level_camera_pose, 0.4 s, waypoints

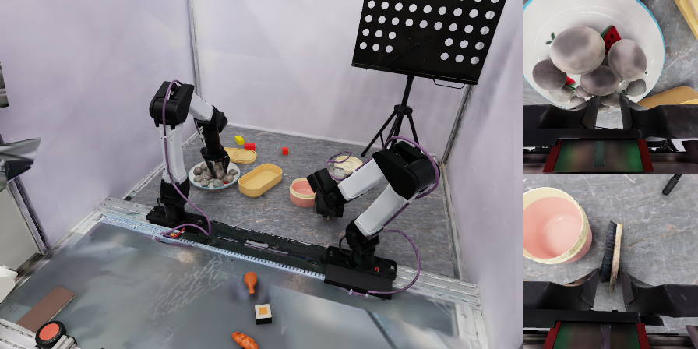R 236 793 960, 23 58 78, 96 -1 -27, 46. L -163 784 1170, 5 99 11, 92 -9 37, 41. Camera 817, 0 56 83, 100 0 0
R559698490523558578596499473046 L459696543505599511592491537041

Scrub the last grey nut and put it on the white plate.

R561690487525562574596492474046 L458685540504600508593493537040
